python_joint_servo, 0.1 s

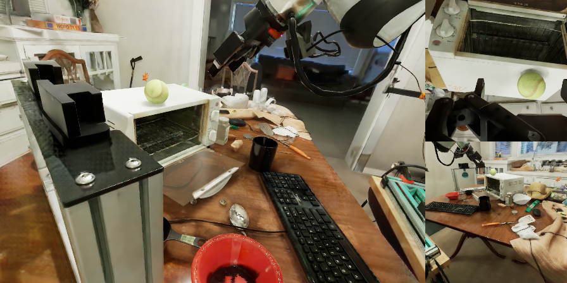R joints -23 -4 28 -135 -49 165 60, 622 60 312, 62 -17 -77, 20 98 -6, 88. Camera 459 557 382, 28 -85 -44, -93 -36 11
arm.servo_j([-0.401, -0.076, 0.482, -2.349, -0.858, 2.881, 1.043])
arm.gripper.move(0.088)

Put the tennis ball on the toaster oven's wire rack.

arm.servo_j([-0.405, 0.058, 0.510, -2.201, -1.108, 2.841, 1.297])
